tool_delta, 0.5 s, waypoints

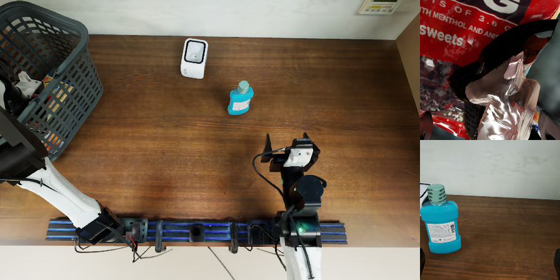R 221 660 269, 0 9 100, 100 -4 0, 96. L -559 745 370, -21 98 6, 97 22 -12, 80. Camera 843, 1 93 37, 100 -1 0

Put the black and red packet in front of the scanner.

R500500500500500500500 L497508521496496500501
